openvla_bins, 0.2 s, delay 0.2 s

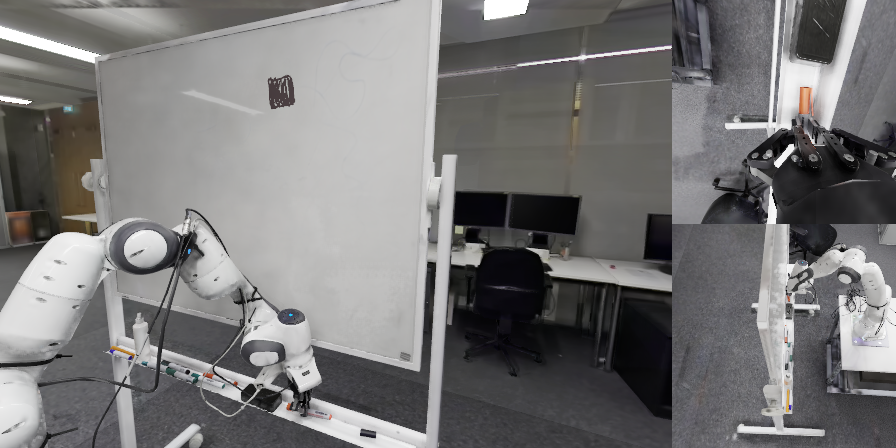R -91 547 973, 6 92 39, 29 -39 87, 16. Camera 705, 1 -99 -16

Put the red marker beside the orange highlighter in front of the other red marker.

118 108 123 128 128 128 1
